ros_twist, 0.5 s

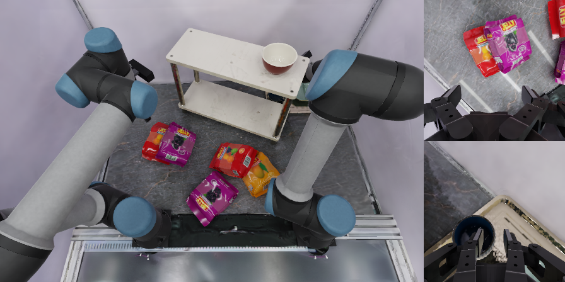R 652 -291 115, 51 38 -77, 69 -71 11, 29. L 328 314 313, 1 1 -100, -65 -76 -1, 85. Camera -160 32 947, 50 4 -86, 0 -100 -5

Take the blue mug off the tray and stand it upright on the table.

right_twist: {linear: {x: 0.029, y: 0.021, z: -0.084}, angular: {x: 0.00, y: 0.00, z: 0.00}}
right_gripper: {position: 0.030}
left_twist: {linear: {x: 0.000, y: 0.000, z: 0.000}, angular: {x: 0.00, y: 0.00, z: 0.00}}
left_gripper: {position: 0.085}
